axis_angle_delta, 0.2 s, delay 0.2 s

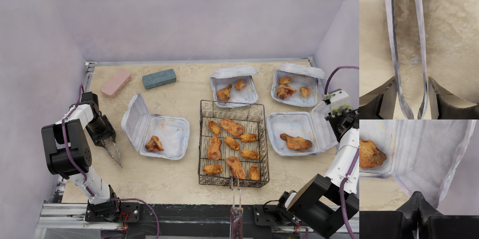R 247 -490 196, 58 -19 -80, 22 -90 37, 0. L 281 369 33, 9 6 -99, 56 -83 0, 40. Camera -157 3 986, 50 6 -87, 3 -100 -5

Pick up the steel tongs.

left position: 0.1 0.0 0.4; rotation: -0.84 -0.53 -0.02 0.4; gripper: 3.8
